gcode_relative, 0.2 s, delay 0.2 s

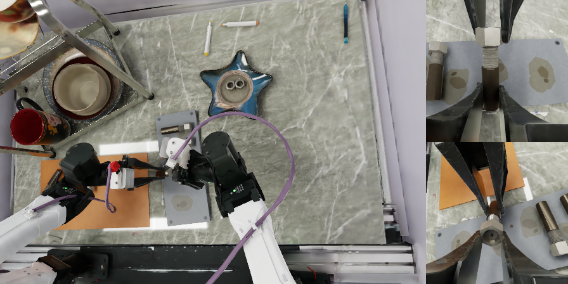R 286 -11 109, 0 95 -32, 97 -8 -24, 26. L 279 43 68, 5 -96 -29, -100 -7 6, 20. Camera 304 -194 707, 10 15 -98, 3 -99 -14

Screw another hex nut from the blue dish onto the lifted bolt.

T1 G91 G1 X-0.2 Y0.0 Z-0.1 A0.4 B0.0 C-0.2 S51.9
T2 G91 G1 X0.1 Y0.2 Z-0.3 A0.0 B0.0 C0.0 S0.0
